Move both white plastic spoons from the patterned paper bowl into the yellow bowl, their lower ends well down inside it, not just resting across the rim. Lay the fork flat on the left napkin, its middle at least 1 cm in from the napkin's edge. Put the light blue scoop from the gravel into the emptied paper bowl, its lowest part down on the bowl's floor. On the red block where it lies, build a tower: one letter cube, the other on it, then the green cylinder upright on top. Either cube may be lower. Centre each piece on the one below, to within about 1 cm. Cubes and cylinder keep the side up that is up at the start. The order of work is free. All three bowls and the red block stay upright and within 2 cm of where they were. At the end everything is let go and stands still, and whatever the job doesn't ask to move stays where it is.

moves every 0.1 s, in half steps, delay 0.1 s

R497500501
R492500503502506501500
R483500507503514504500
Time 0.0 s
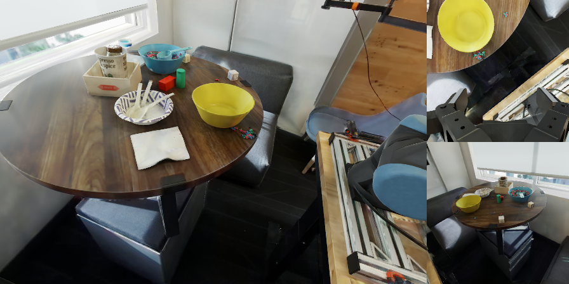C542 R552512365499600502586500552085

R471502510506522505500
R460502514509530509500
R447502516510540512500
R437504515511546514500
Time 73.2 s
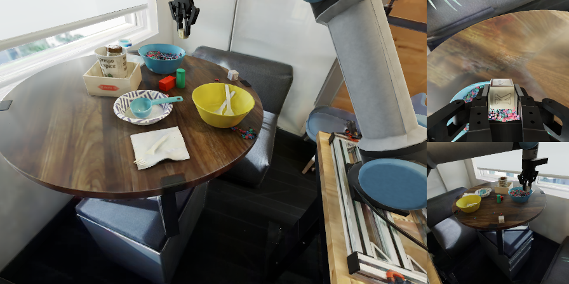C542 R477559469501600500579499439027

hold
hold
R500504500
R502506501
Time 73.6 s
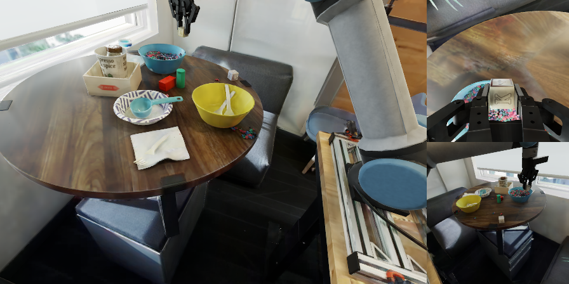C542 R477558469500600500579500439027

R502506501
R502506501
R502506501
R500504500
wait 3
R493504479500498500490
R473512420500492500490
R453524338500486500490
R441534254500480500490
R452528282500482500490
R461534249500480500490
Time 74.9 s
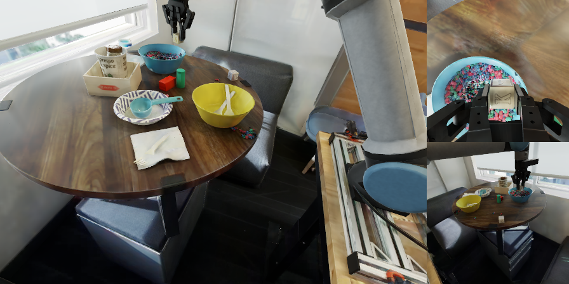C542 R472562450501600500583499444027

R478536251500480500490
R490532281499482502490
R498522338501486503490
R500512395501492503490
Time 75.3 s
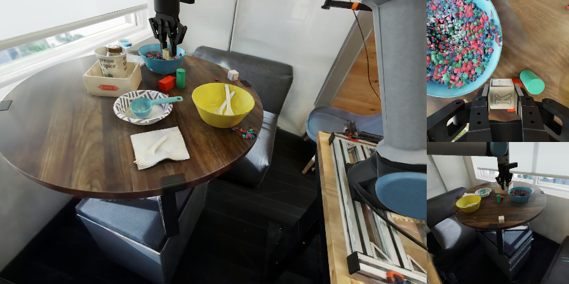C542 R469567423501600499587499450027

R502504443
R499500470
R498496486
R499496493
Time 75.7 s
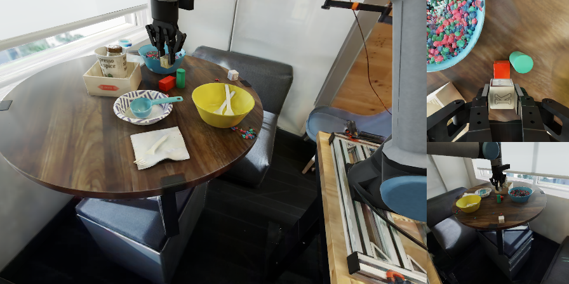C542 R469568417500600500588500452027

R498496495
R499496497
hold
hold
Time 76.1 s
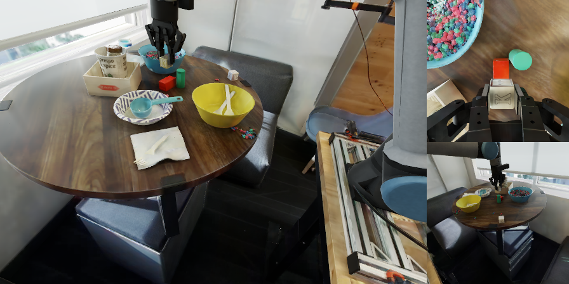C542 R469567416500600500588500452027

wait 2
R501508503
R502516501500502500490
R504524502
R504532502499504497490
R504536502
R504540502
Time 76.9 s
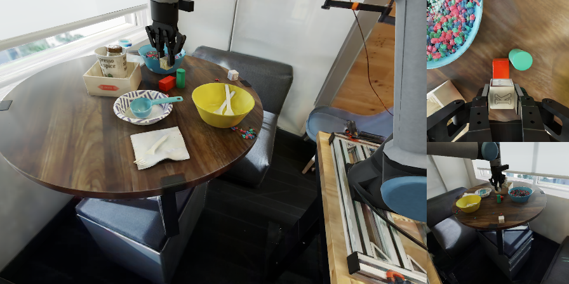C542 R469569416499600500587501451027

R503542504
R503544504
R501544503
R501542503
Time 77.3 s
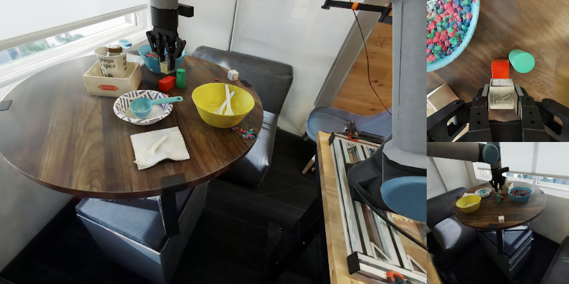C542 R469573416500600500587500451027

R502538501
R504534502
R504528502
R504524502
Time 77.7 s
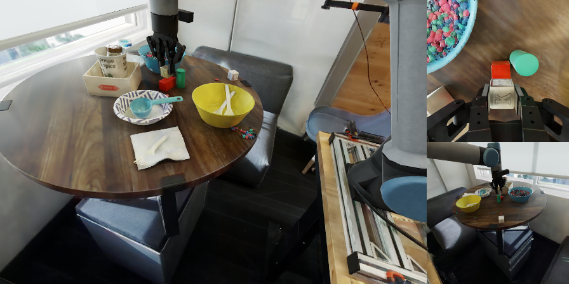C542 R469576416500600500587500451027

R502518501
R501516503
R501514503500500500517
R501512503500500500517
